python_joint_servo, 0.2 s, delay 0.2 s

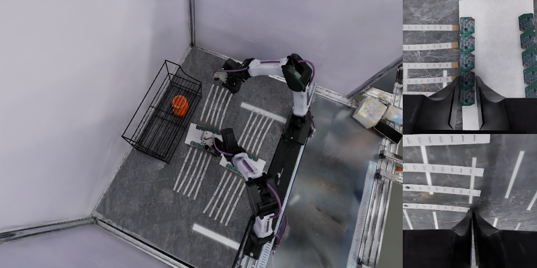R joints -8 117 78 -36 -5 -13, 395 -353 16, 27 5 -96, 11 -99 -2, 0. L joints -47 119 72 -5 -37 -37, 382 17 24, 76 5 -65, 6 -100 -1, 23. Camera 305 291 1142, 12 -28 -95, -91 -42 1
right.servo_j([-0.138, 2.036, 1.356, -0.631, -0.083, -0.234])
right.gripper.move(0.000)
left.servo_j([-0.821, 2.085, 1.249, -0.089, -0.639, -0.647])
left.gripper.move(0.023)

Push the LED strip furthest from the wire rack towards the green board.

right.servo_j([-0.160, 2.130, 1.529, -0.689, -0.073, -0.252])
left.servo_j([-0.824, 2.080, 1.250, -0.099, -0.636, -0.651])
left.gripper.move(0.000)
